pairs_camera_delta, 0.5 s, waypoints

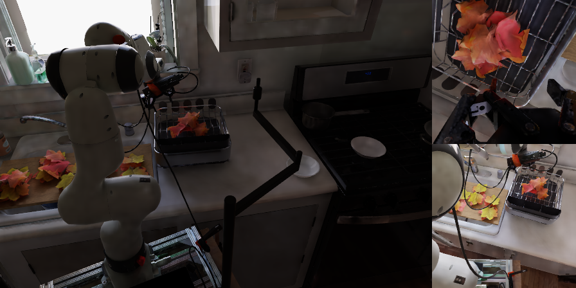R -227 -162 1399, 19 63 75, -84 50 -20, 76. Camera 936, 1 -79 -61

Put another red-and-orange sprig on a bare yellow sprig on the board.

position x=+52 y=-21 z=+21 rotation rx=+0.8 ry=+2.6 rz=-2.4 grip=+1
